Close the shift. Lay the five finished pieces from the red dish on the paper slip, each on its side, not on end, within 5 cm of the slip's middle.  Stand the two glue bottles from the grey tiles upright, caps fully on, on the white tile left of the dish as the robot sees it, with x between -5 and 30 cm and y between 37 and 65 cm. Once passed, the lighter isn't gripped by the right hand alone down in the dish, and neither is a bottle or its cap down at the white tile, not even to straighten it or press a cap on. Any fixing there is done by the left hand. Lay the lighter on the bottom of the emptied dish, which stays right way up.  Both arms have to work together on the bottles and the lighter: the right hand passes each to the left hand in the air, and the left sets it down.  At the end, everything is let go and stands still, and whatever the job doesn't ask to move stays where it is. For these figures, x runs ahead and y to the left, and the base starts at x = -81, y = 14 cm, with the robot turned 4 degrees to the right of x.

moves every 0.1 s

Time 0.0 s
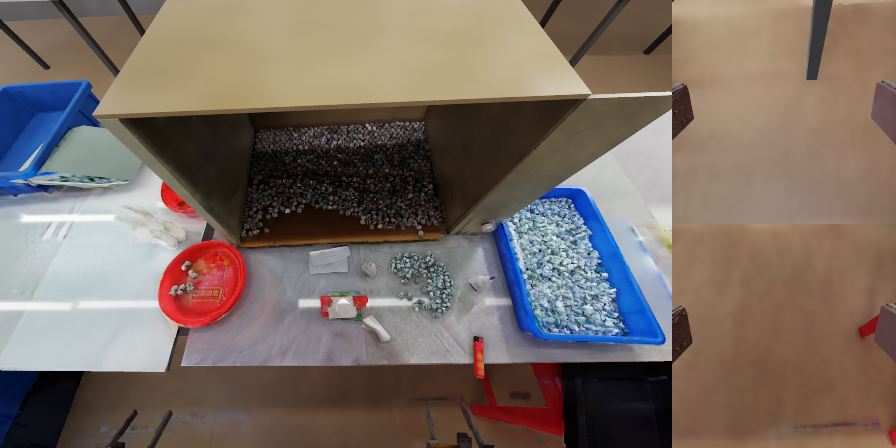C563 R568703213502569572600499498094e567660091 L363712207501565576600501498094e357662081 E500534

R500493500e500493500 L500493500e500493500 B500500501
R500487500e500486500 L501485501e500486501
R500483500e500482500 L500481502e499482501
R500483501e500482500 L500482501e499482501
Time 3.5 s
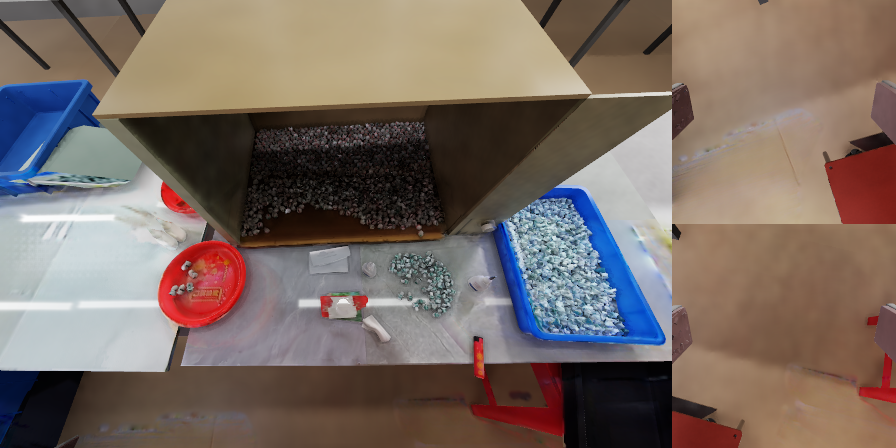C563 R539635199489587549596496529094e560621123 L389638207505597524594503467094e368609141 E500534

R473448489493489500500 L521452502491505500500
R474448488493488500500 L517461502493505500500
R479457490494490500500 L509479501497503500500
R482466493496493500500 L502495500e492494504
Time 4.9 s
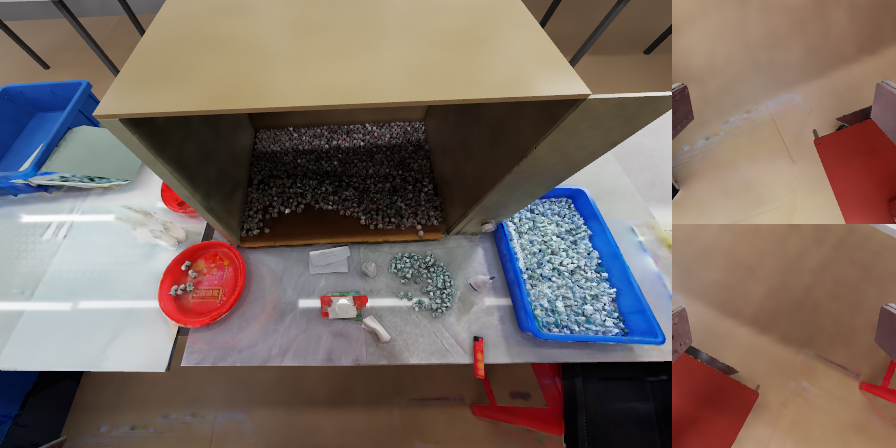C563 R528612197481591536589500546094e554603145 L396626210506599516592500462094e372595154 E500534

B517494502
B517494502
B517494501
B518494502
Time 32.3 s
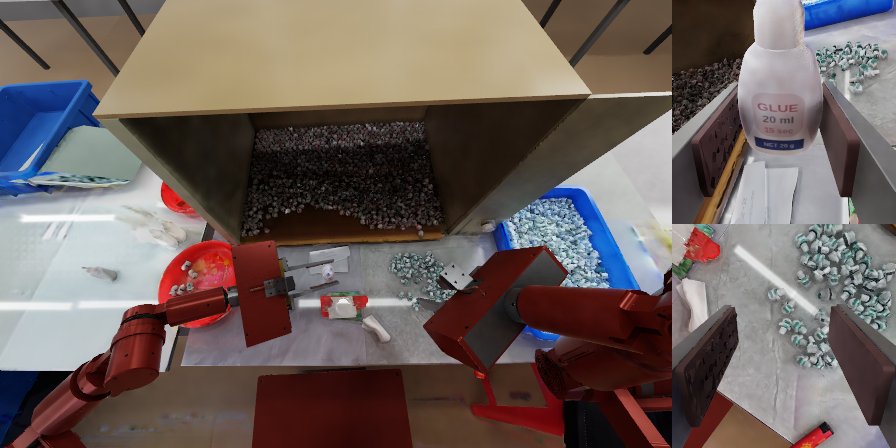C563 R542614271482595524577498564045e580601241 L492618283590529531522530407036e377619214 E500534

R536504500497493500500 L438501501497497500490
R532503501498494500500 L437502501497497500490
R518502501499496500500 L438502501496497500490
R505501500 L438502502496496499490
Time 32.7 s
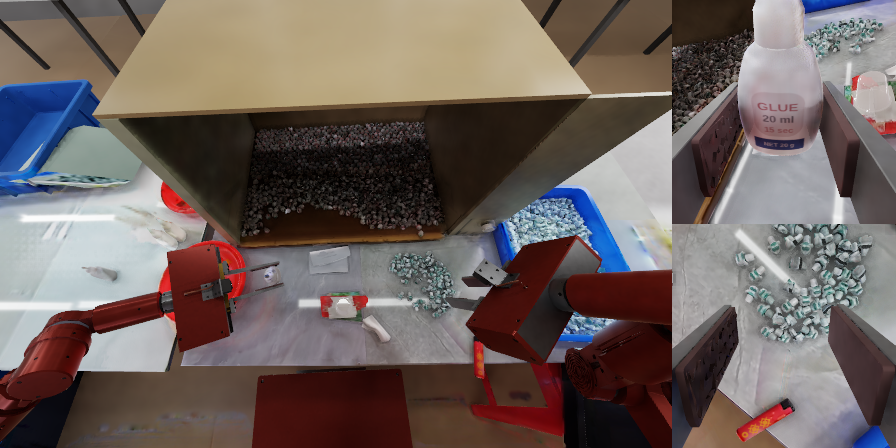C563 R553615271481596521572499569045e590601240 L465618282589530534526526407036e355615206 E500534

L438502502496496499490
Re508497501 L438503501496497500490
Re509496502 L438502501496496499490
L438502501496496499490
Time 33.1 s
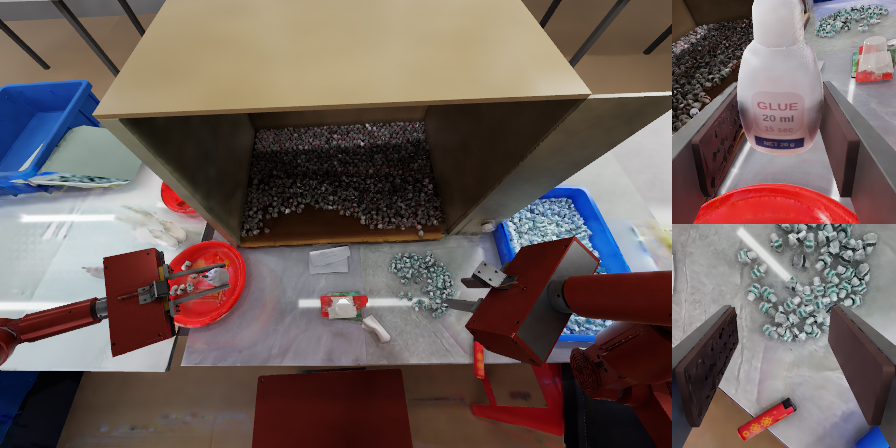C563 R553615271481596520572500570045e591601240 L438619281588530537531521408036e339608195 E500534

L438504500496496499490
L438504500495496499490
L438506499495496499490
L439507499495495498490
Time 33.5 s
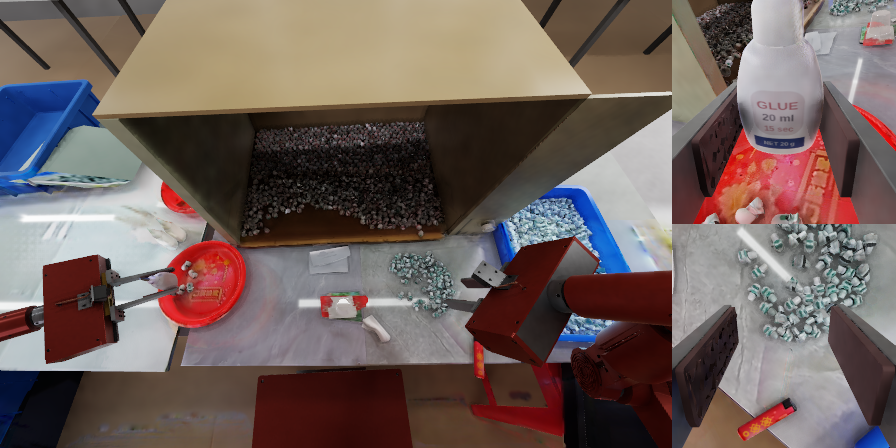C563 R553615271481596520571500570045e592601240 L411621280586531540537516408036e330603184 E500534

L439509498495495498490
Re508496501 L439509497495495498490e496499483
Re509496502 L440510496495494498490e498500486
L440511496495494498490
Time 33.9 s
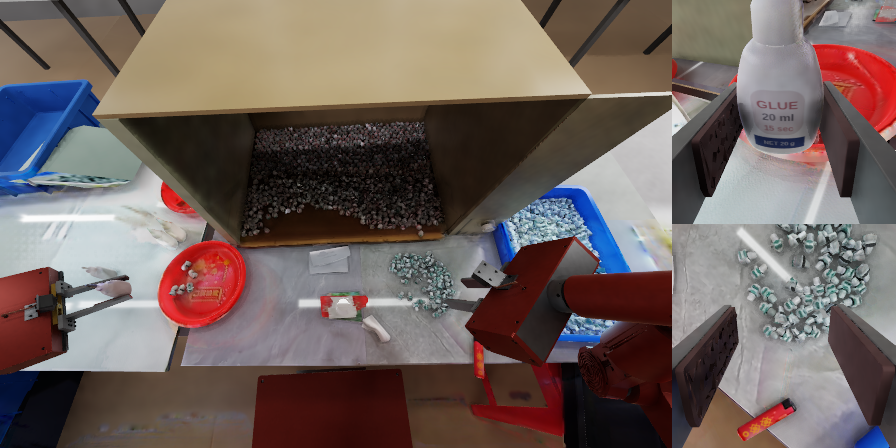C563 R553615271481596520572500570045e594600240 L384626277584531545545508411036e328602177 E500534

L440512496495495498490
L440511496495495498490
L451514498496495498490
L463516499497496498490e504502510
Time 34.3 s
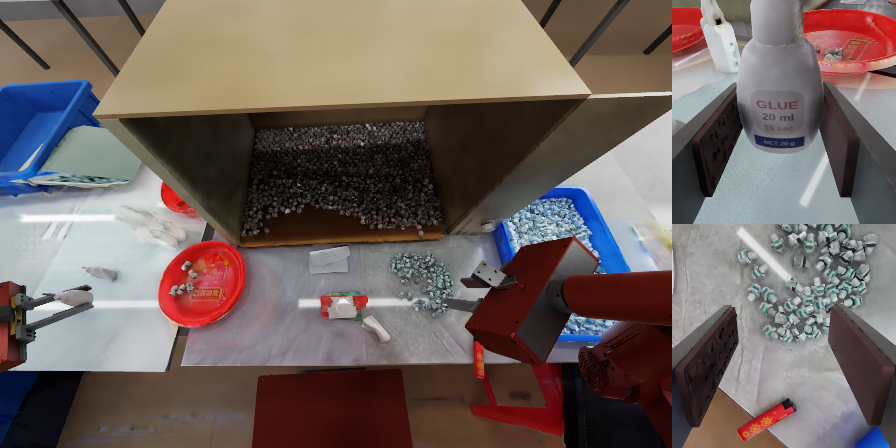C563 R553615271481596520571500570045e594600241 L360632274581532549551501414036e327599177 E500534

L479519500498498499490e507506512
Re507496501 L492523501
Re507496501 L497524501
L499523501
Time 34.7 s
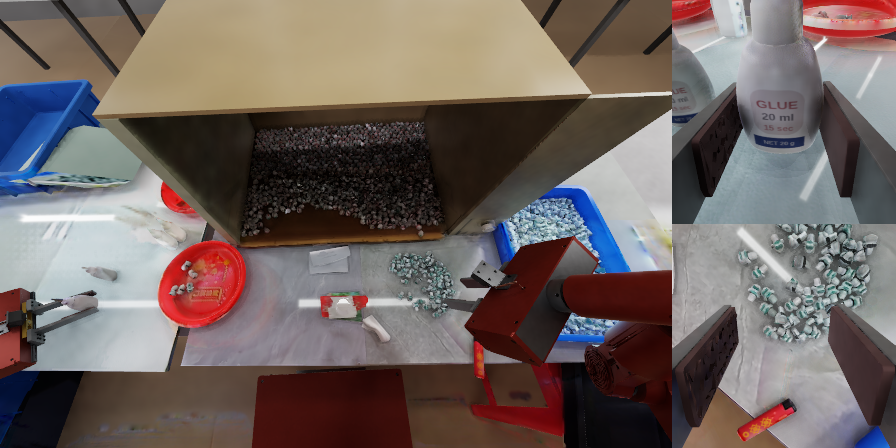C563 R553615271481596520571500570045e595599241 L356642273581531549552501414036e329602181 E500534

L500512502499499499527
L500502502499499500527
L499500502500500500514
L498500501
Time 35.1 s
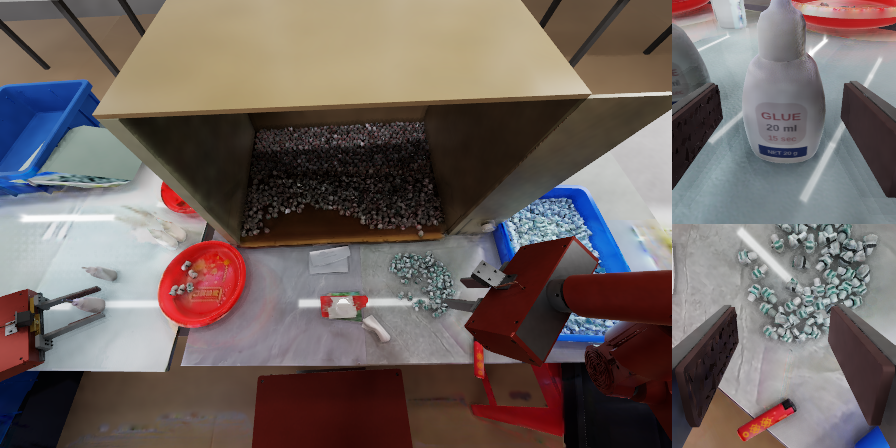C563 R553615271481596520571500570045e595599241 L357644273581531549552500414062e330603182 E500534

hold
hold
hold
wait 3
L487496493
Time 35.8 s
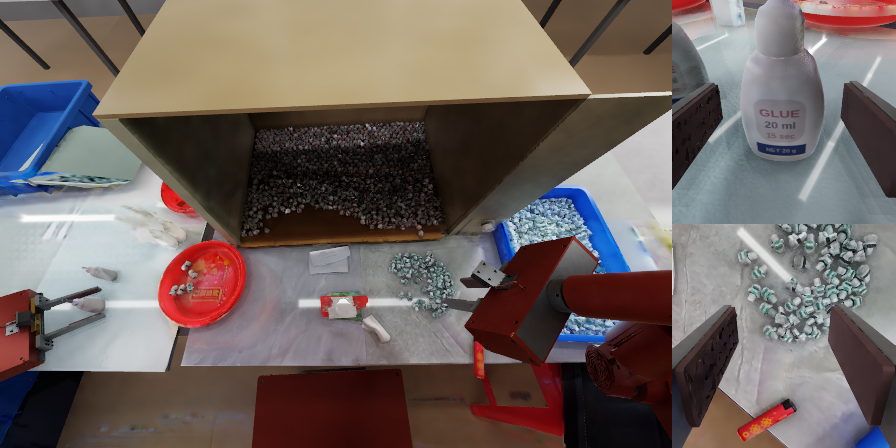C563 R553615271481596520571500570045e596599241 L356644273582531549552500414062e330602182 E500534

L474492485
L474471486
L478451489
L492447496496499501500
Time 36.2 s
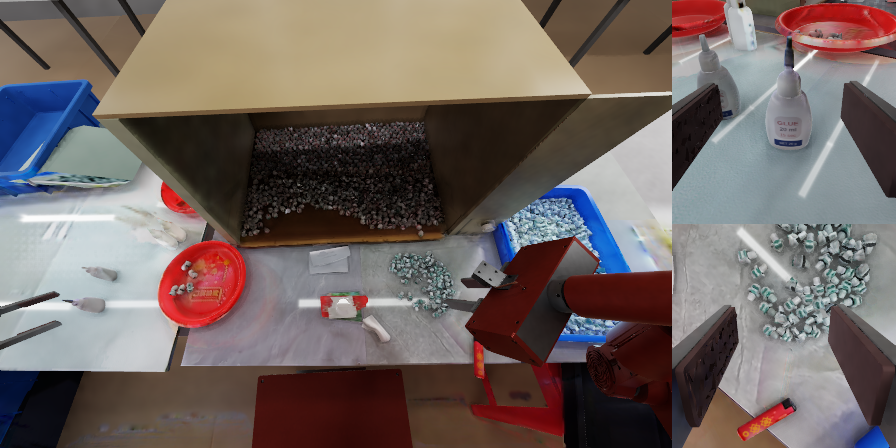C563 R553615271481596520571500570045e596599241 L347629268581531549552499415062e324595179 E500534

L505447503491498502500
L525469514480493504468e490482492
L543490524471489506468e491478505
L544499518470487507484
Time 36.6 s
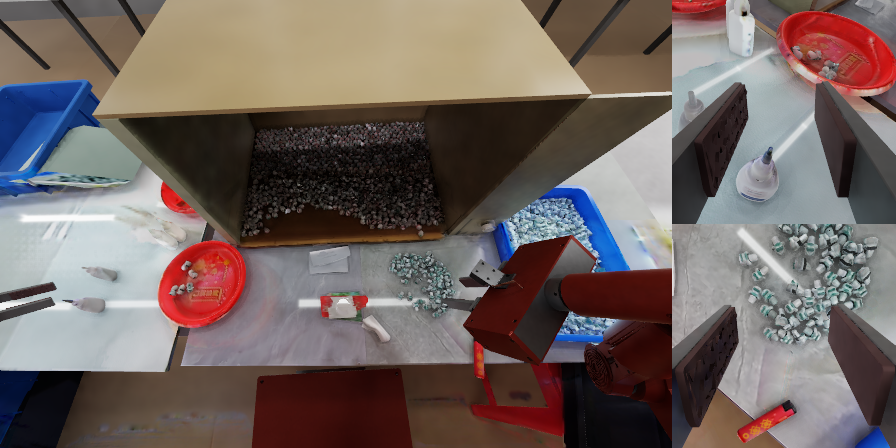C563 R552615271481596520571500570045e595599241 L359618274573552545563472428033e319584176 E500534

L539501510470485508500
L535504502472483509500
L531504498473482509500
L530504496475480510500
